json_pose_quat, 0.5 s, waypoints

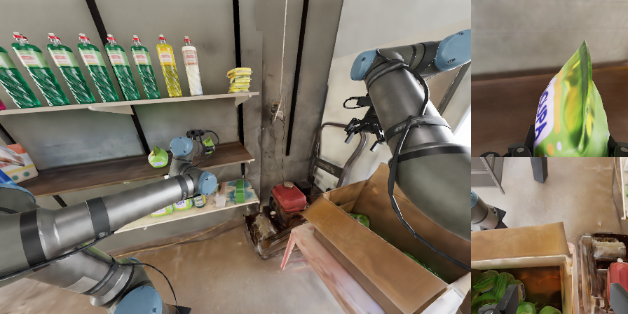R 438 -431 540, -17 38 -91, 91 41 0, 87. L 609 257 463, 91 2 -42, 6 -99 9, 57. Camera -101 -26 761, 89 14 -43, 12 -99 -7
{"right": {"position": [0.438, -0.431, 0.540], "rotation": [0.177, -0.530, -0.822, -0.115], "gripper": 0.087}, "left": {"position": [0.609, 0.257, 0.463], "rotation": [0.022, 0.840, 0.053, 0.539], "gripper": 0.057}}

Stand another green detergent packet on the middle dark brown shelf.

{"right": {"rotation": [0.178, -0.530, -0.821, -0.114]}, "left": {"position": [0.548, 0.417, 0.451], "rotation": [-0.054, 0.812, 0.194, 0.548], "gripper": 0.018}}
